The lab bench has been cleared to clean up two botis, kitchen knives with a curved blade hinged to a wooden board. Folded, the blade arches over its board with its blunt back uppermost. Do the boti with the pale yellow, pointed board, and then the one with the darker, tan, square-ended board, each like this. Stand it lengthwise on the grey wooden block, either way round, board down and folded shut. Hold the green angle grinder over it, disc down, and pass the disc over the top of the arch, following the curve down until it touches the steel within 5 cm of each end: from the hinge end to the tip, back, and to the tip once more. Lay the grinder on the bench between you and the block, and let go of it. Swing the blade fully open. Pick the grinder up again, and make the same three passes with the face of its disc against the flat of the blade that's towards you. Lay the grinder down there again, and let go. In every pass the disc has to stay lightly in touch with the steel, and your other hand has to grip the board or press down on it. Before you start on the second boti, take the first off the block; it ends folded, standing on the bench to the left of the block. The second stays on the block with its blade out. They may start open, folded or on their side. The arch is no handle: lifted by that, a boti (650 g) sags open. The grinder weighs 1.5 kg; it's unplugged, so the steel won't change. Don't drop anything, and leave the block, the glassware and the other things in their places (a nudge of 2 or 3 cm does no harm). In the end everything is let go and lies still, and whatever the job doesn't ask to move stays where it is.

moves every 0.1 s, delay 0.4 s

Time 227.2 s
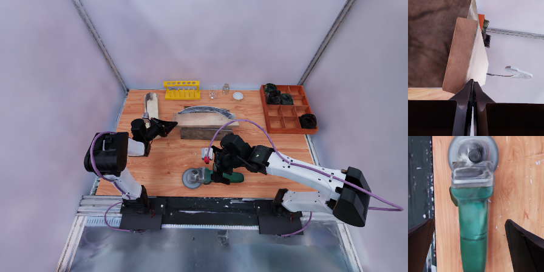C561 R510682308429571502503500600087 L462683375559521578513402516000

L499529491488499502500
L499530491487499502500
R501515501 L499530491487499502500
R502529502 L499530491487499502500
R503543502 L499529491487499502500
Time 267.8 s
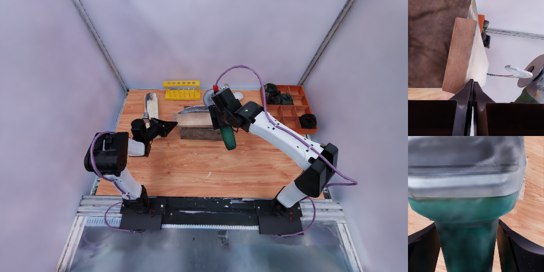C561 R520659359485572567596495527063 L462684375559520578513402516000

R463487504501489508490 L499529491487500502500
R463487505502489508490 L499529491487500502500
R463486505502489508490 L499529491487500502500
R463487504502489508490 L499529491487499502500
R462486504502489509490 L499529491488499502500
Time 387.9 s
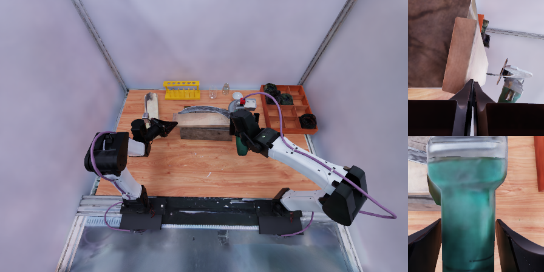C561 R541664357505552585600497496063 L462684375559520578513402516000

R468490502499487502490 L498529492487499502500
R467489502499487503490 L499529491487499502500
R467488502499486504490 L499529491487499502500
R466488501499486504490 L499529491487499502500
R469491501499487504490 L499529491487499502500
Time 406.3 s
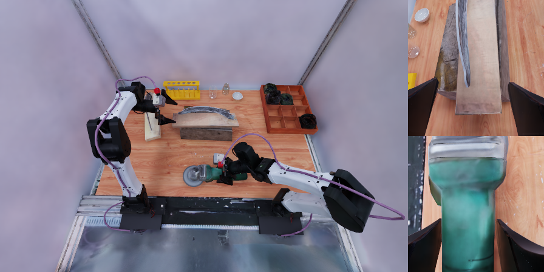C561 R513697308416555502503501600063 L465665377595530507498530405087

R494506506504500505490
R495511505504500505490
R497511502503500504490
R500514500502500504490
R502516498502500503490
R503518497
R504518496
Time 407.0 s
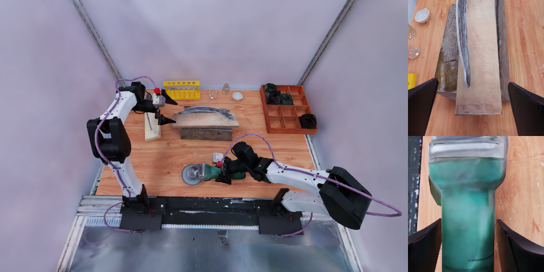C561 R511697310415553503503499600063 L465665377595529507498530405087

R503518496
R503517497501500503490
R503514497501500503490
R503510497501500503490
R504507496501500503490
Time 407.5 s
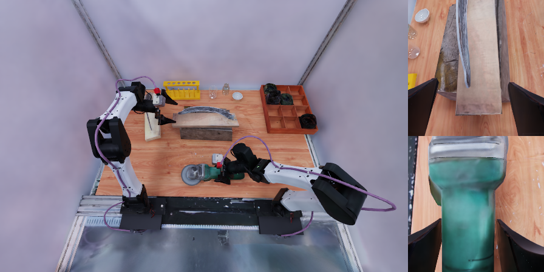C561 R511700310415552503502498600063 L465665377595529507498530405087

R503506497501500503490
R504507496
R505508496
R504507496
R502504498
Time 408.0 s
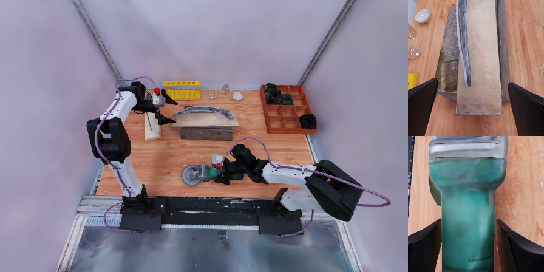C561 R511702311415552503502498600063 L465665377595529507498530405087

R497497502503500503490
R493492505504500505490
R493492505504500505490
R497497501501500502526 L499510500500499500500
R502502497498500499526 L499519500500498500500
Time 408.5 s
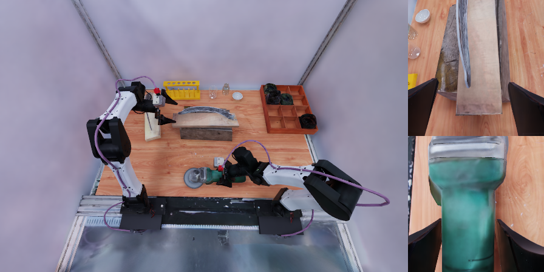C561 R513706308416554502503500600063 L465665377595529507498530405087

R502502498499500499525 L499527501500497500500
R515523494493504489500 L499529504501496500500
R526544491488508480500 L499525507503497500500
R530552491487509477500 L499522509504497500500
R531539492486510476500 L499518510504498500500
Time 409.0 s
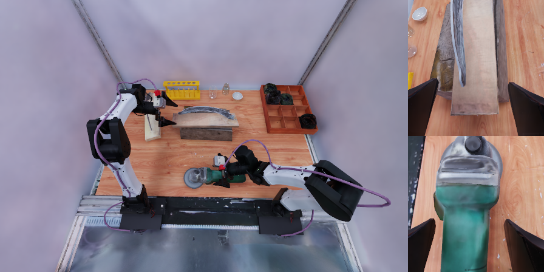C561 R508698310409541501497493600086 L466668376595529507498529404087

R531524492486510476500 L499518509503499500500
R530521492487510476500 L499513508
R529511493488510477500 L499511508
R531516491485510475500 L499512508
R533517491483511473500 L499513508
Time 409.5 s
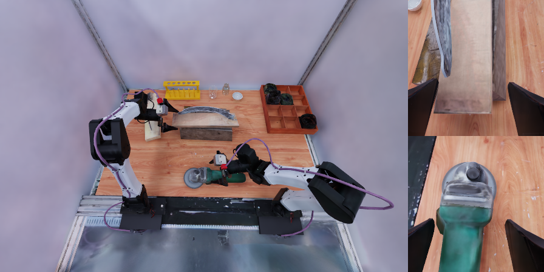C561 R506692310407535498494490599087 L466678375595529510501529404087

R533526492484511473500 L499513507
R532525493485511473500 L499513509
R532525494485512472500 L499512512
R531524495486512472500 L499510513
R528519501491514472500 L499509515
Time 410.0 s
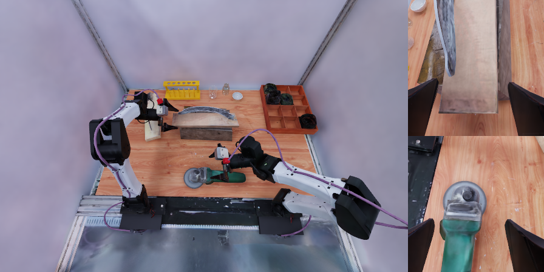C561 R505675311405532500495486599087 L466678377595529511501532405087

R527523505494516471500 L499507516498500500500
R526530511498518468477 L499509515493500500500
R525534517502520467477 L500511513488500500500
R525540523505522466483 L500513509483500500500
R525546527508523465500 L500514508482500501500
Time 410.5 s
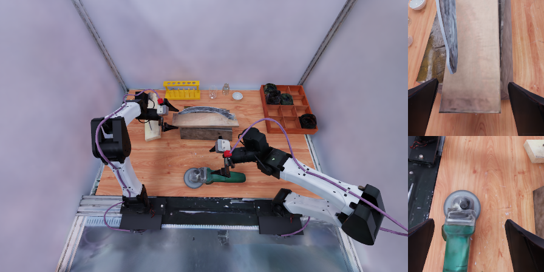C561 R505662311406533502497485599087 L465679378595529511501532405087

R526550532511524464500 L500514508482500501500
R527549535513525464500 L500514507483501501500
R528547537516526464500 L500514503487501501500
R528545539517526465500 L500515500490501501500
R528542540519526466500 L499515498494501501500
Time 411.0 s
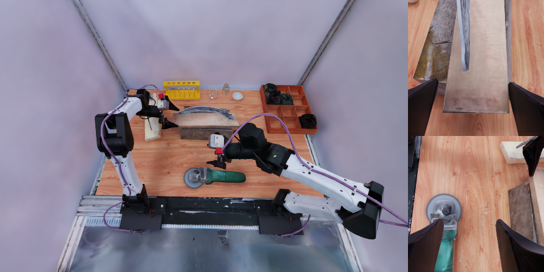C561 R502653316409538517507472596065 L465681381595529507502518402087

R528537542521526467500 L499516498496501501500
R528533543523527467500 L499518499496501501500
R528529542523526468500 L499519500497501501500
R528527542524526468500 L499519500497501501500
R528525542524526469500 L499519500497501501500
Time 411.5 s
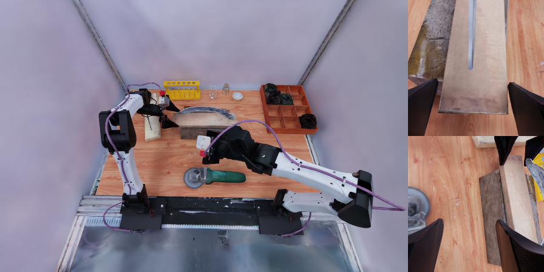C561 R498655326420544541517451586065 L466682382595530503501506400088

R528523541525526469500 L499518500497500501500
R527521539525526469500 L499518500497500501500
R527518538525527469500 L499516500497500501460
R527516537524527470500 L499511500498500501460
R526516536524527471500 L499505500500500502460
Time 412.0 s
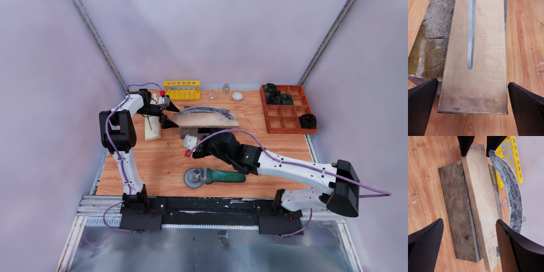C561 R496655339434538565523428565065 L466682382595530503501506400088

R526516534523527471500 L499505500500500502460
R525518534522526472500 L499506500500500502460
R524521534519526473500 L499506499
R526521526513523475500 L499506500
R527525523507521478500 L499506500
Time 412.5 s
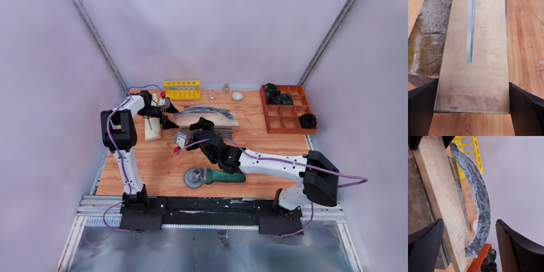C561 R493654352450521584522410536065 L466685381596529502501504400081

R528528519502519480500 L499506500
R526533517499518481500 L499506500
R524541515496517480500 L499506500
R524544512494516479500 L499506500
R524545510493516479500 L499506499
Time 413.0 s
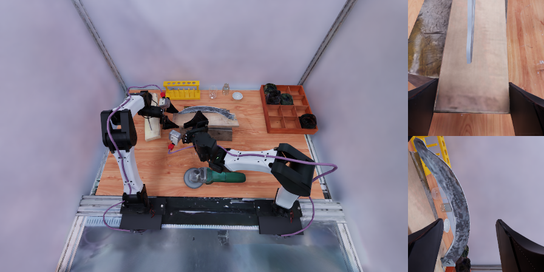C561 R491652361461503592518402511065 L466685381596529502501504400081

R523544510492515480500 L499506499
R523545511491515480500 L499505500
R522548511491515480500 L499505500
R522547509491514480500 L499505500
R522547506490514480500 L499505500
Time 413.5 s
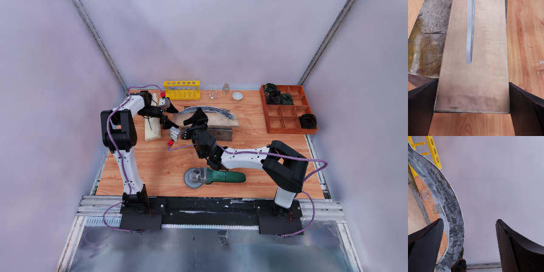C561 R491652365464498593518402505065 L466685381596529502501504400081

R523545504490513480500 L499505500
R523543503490513480500 L499505500
R523543503490513480500 L499505500
R523543503490513480500 L499505500
R522543503490513480500 L499505500
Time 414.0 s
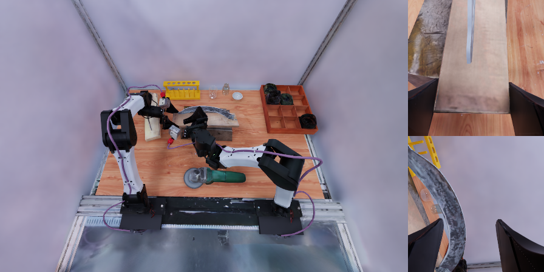C561 R491653367465497594519402504065 L466685381596529502501504400081

R521541502491512481500 L499505500
R519534501492511483500 L499505500
R517526499493509486500 L499505500
R514520498494507489500 L499505500
R510517498495504491500 L499505499
R506514498496502493500 L499505500
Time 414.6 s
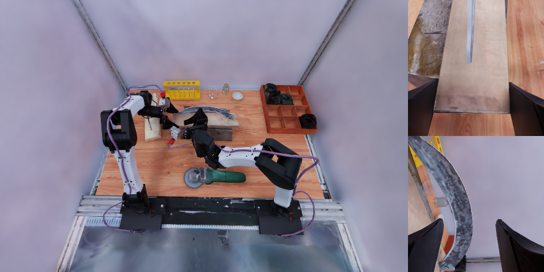C561 R493658368469502595513401506065 L466685381596529502501504400081

R503510498497500495500 L499505500
R501506499498500497500 L499505499
R499502499 L499505500
L499505500
R498497500 L499505500
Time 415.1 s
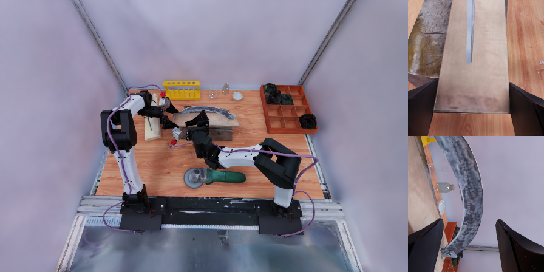C561 R497662368477508597504401510065 L466685381596529502501504400081

R498497500 L499505500
R498497500 L499505499
R498497500 L499505500
R499497500 L499505500
R499497500 L499505500
R499497500 L499505500
R499497500 L499505500
R498497500 L499505500
R498496514 L499505500
R496495528500498502500 L499505500
R494495538500498502500 L499505500
R492498542 L499505500
R490504535 L499505500
R487508529499496498500 L499505500
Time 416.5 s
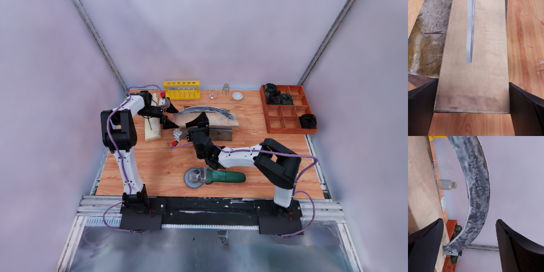C561 R497664369477511597502401511065 L466685381596529502501504400081

R488508521499496498500 L499505500
R490505516499497498500 L499505500
R495499510499498501500 L499505500
R498493506499499504500 L499505500
R505484504498501511500 L499505500
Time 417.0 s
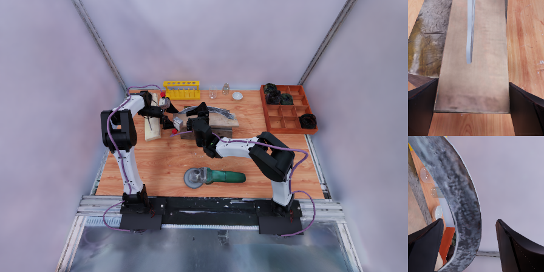C561 R497663382478509597506401510065 L466685381596529502501504400081

R511473503497503519500 L499505500
R518462503497504525500 L499505500
R523450502498505531500 L499505500
R527447501498505533500 L499505500
R529451500499505534500 L499505500
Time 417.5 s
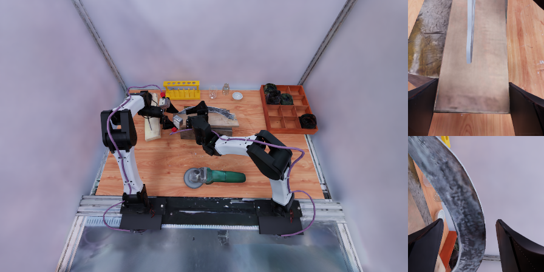C561 R496664384477510597509401512065 L466685381596529502501504400081

R535446500501506535500 L499505500
R541441501503507537500 L499505500
R546443500503508538500 L499505500
R550446501504509537500 L499505499
R552453501504509537500 L499505500
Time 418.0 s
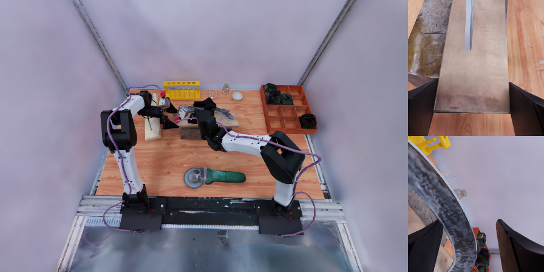C561 R502657384478512597536409520066 L466685381596529502501504400081

R553458501504509536500 L499505500
R555463502503509536479 L499505500
R557467502502510535479 L499505500
R558472503502510535484 L499505500
R560475503502510534500 L499505500
